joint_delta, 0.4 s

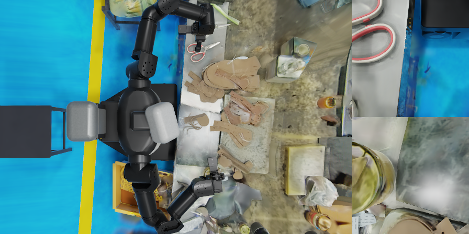R joints -21 -62 40 -121 32 39 87, 361 -315 118, 0 -1 -100, 99 12 0, 82. L joints -60 79 -82 -84 -76 -68 -12, 288 479 58, -9 -8 -99, 1 100 -8, 92. Camera 158 -13 2000, 0 2 -100, 100 -1 0

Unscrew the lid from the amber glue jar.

R442477596432512464518459 L500500500500500500500501
